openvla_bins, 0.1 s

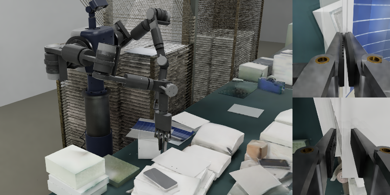R 83 256 1610, 0 94 34, 75 23 -62, 18. L 57 126 1893, -16 98 -11, -31 -15 -94, 3. Camera 951, 0 -94 -34

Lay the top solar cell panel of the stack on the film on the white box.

128 128 128 128 128 128 66 127 129 128 128 128 128 1
